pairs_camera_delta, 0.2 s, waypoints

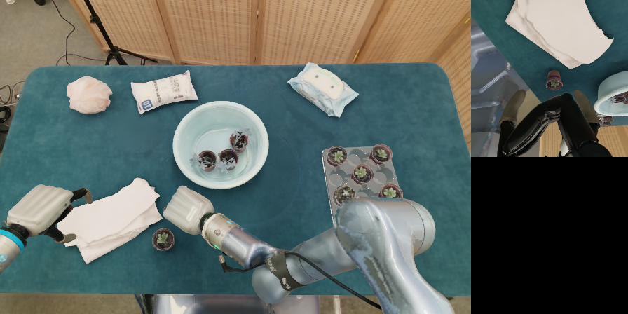R -106 154 748, -11 57 82, -86 -46 21, 66, tips -22 86 128, -36 141 144, -29 81 87, -42 78 75, -55 82 61. L -346 135 689, 52 45 72, 28 -89 35, 70, tips 33 79 128, 49 139 137, 46 76 89, 53 76 66, 69 76 56. Camera 859, -2 -37 -93

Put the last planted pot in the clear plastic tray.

R: position x=-33 y=+16 z=-2 rotation rx=-0.1 ry=-0.9 rz=-2.3 grip=+7 thumb thumb_x=+0 thumb_y=+0 thumb_z=+0 index index_x=+0 index_y=-1 index_z=+0 | L: position x=+0 y=+0 z=+0 rotation rx=+0.1 ry=+0.1 rz=+0.0 grip=+3 thumb thumb_x=+0 thumb_y=+1 thumb_z=+0
